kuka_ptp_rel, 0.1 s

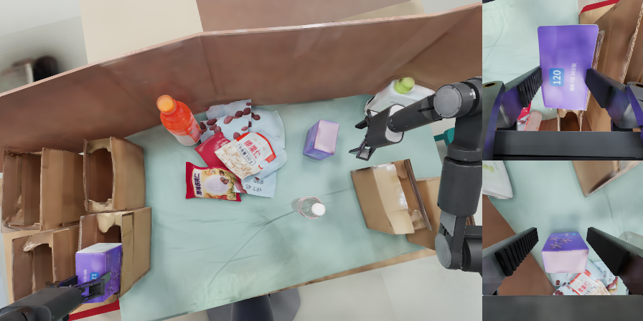R joints -49 66 89 -75 21 117 116, 575 -468 152, 1 0 -100, -85 53 -1, 73. L joints 20 63 127 94 -69 -132 -36, 419 307 250, 0 0 -100, 23 97 0, 59. Camera 526 -94 868, 11 -4 -99, -27 -96 0

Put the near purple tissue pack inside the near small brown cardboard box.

R: GRIP(74.5)
L: PTP_REL {A1 0.23, A2 0.61, A3 -0.09, A4 0.57, A5 -0.03, A6 -0.31, A7 -0.96}
L: GRIP(52.2)
